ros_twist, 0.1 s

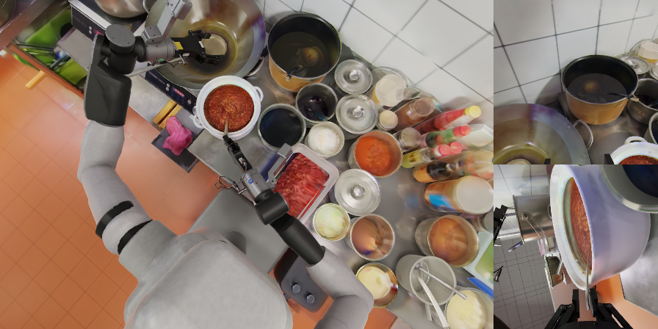R 296 241 387, 29 89 -34, -23 -29 -93, 13. L 469 426 483, 76 -31 -57, -38 -92 -1, 70. Camera 173 63 1187, 13 10 -99, 63 -78 0

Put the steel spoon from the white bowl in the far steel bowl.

right_twist: {linear: {x: 0.006, y: -0.002, z: 0.000}, angular: {x: -0.01, y: -0.05, z: 0.00}}
right_gripper: {position: 0.000}
left_twist: {linear: {x: 0.000, y: 0.000, z: 0.000}, angular: {x: 0.00, y: 0.00, z: 0.00}}
left_gripper: {position: 0.070}
